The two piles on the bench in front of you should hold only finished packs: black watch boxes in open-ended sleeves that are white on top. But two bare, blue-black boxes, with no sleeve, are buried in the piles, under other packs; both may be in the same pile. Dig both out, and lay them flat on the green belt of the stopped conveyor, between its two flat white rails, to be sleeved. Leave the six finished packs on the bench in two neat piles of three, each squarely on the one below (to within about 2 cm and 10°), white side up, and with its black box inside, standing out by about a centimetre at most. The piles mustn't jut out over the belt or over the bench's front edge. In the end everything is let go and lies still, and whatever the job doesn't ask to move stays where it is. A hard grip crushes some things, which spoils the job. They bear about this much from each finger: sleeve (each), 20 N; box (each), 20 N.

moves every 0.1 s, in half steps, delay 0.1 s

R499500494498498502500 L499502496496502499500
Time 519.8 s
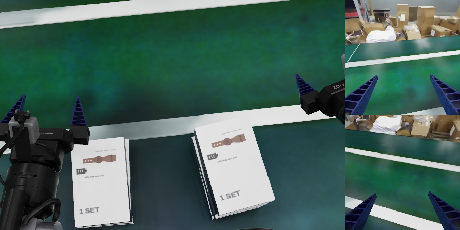C575 R575723333469555578593499537104e617699221 L443725318504525597600499496104e443721187

R497500490494498503500 L497504490492504497500
R497502479487496504500 L491504479484508496500e430482497
R490502468481494506500 L488508470477512493500e407472500
R490500464479494507500 L484506466473514492500
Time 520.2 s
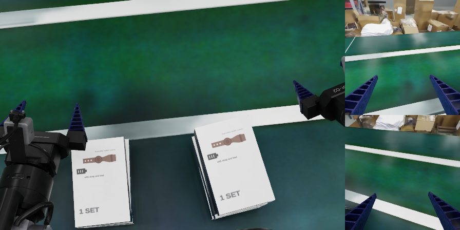C575 R573724329464560571591507540104e619697222 L442727314511536593599494490104e432718186

R489498462479492509500 L483508461471514490500
R491498461477494509500 L481508461471514490500
R491500461477494509500 L479510461469512490500
R489500462477494509500 L479512463469512490500
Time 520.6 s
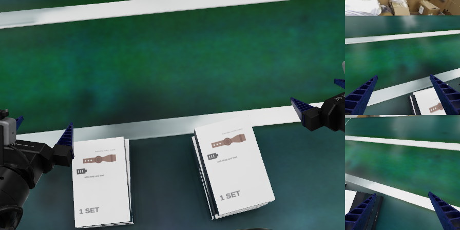C575 R569724319456569558588521543104e622692224 L440730305525554580597482482104e416710188

R489500460474496511500 L479512463469512488500
R489500460476496511500 L479514463470510486500
R489500462476496511500 L479514463470508486500
R489500460474496511500 L479514461470508484500
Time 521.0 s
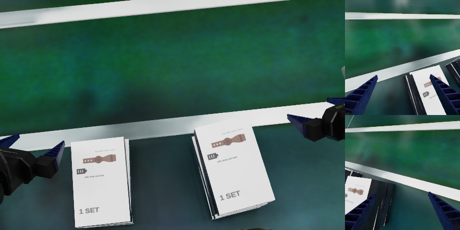C575 R566725310447574542584536540104e624689226 L437733296538568563592466480104e405702192

R489502462474496511500 L479514463470508484500
R489504462477498509500 L480514465472506484500
R490502468481500508500 L483510472475506487500
R491502475485498506500 L485508478481504490500
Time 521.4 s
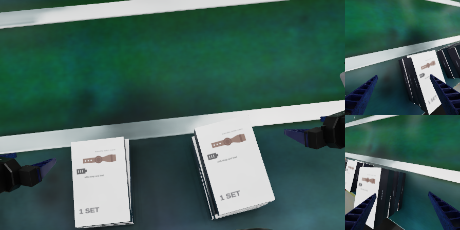C575 R564725302441576529580549535104e624688227 L434735288550574546586452483104e400697195

R495502479487498506500 L490508483485502492500
R496500483489500505500 L494508483487502492500
R496500487492500503500 L496506485489502495500
R496500487492500503500 L494506487489502495500
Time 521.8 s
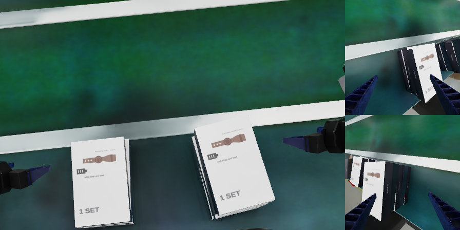C575 R562725299438575522578554531104e624687228 L432737285554575538583446487104e399695198

R498502488492500503500 L496506487491502495500
R498502488492500503500 L495506489491502495500
R496500487492500503500 L496504487491502495500
R497500494 L497502494494500497500
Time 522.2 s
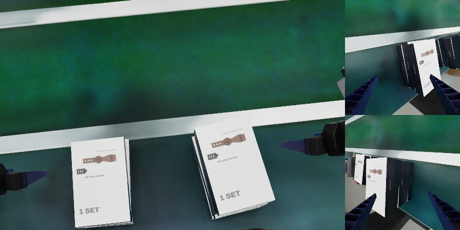C575 R561725296436575518577558528104e624687228 L431738282558575532581442490104e398694199

hold
hold
hold
R500500500498502500500 L508500499
R500500500494506499500 L516498498
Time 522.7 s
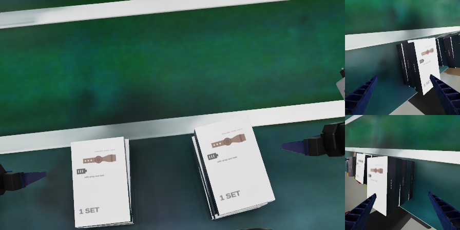C575 R561725296436575517577559526104e625687229 L432738282558575531580441491104e398694200

R496500498486514498495 L538494499500498502490
R492500497480522497495 L554494501498496504490
R488500496478524497493 L567490498499498504485
R488498496478526497495 L571488499499498506489
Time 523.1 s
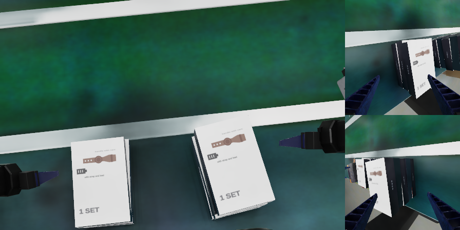C575 R560726295439578516580560510098e625686230 L439737282556577532582443494093e398695200

R488498496478526497493 L575488500499498506485
R488500496478528497495 L575488500499498504490
R488500496478528495493 L575488500499498504486
R488498496480528495500 L575486500499498504490
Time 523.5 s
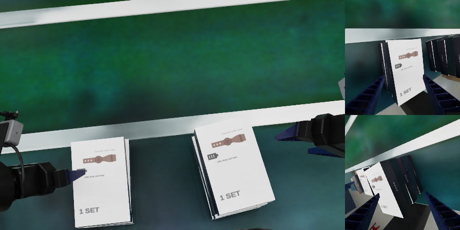C575 R558726294445582514580557479089e625683233 L455735282551580532584446499072e399697205

R488498496480528495494 L575486498499500504485
R488500496480528497500 L575488498499500504489
R488500496480528495493 L575488498499498506485
R488498496480528495495 L575486498499498506490
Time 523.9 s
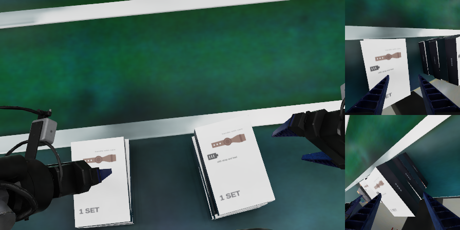C575 R556726293451586513573549453081e626681236 L470732282547582532586450503054e403699215

R487498494480528495493 L577486498499498504485
R489500495480530495495 L577486498499498504490
R489500495483530494493 L575486498499498504485e528494578
R489500495483528494495 L575486498501498504490e530484582
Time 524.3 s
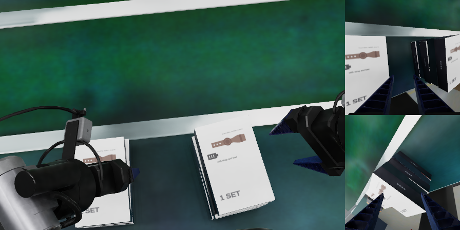C575 R554725292456589511561538431073e625679240 L485730282543584533588452507036e409701228

R492500497490514497500 L545492498501502504494
R494500499490516497495 L547492496499502504489
R492500497485528494500 L559492499498496504490
R492498497490518497500 L544492500500500502495e517472553
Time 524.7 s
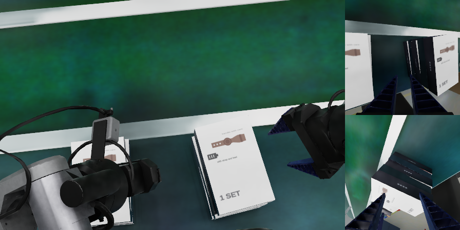C575 R552725292461592508549528418066e624678243 L496728282540585533589455509021e415699241

R492498497492514497495 L538494501500498502490e511460552
R492500497489522495500 L544494502499496504490
R492500497491518495500 L549492498499500504494
R494500497492514497500 L536494499499500504494e527470544
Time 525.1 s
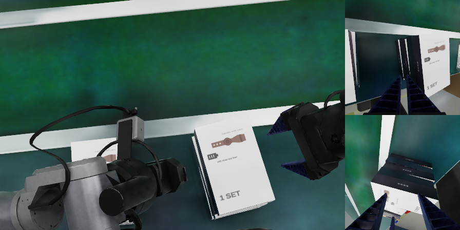C575 R550725291464593507539521410062e624677245 L505727281538586533590457511012e421694251

R496500498494512497500 L530496500500498502495e515462540
R496500498496510498500e503486506 L524498501
R496500498496508498500e503484504 L520498501500500502500
R496500498496508499500 L518496500e509470523
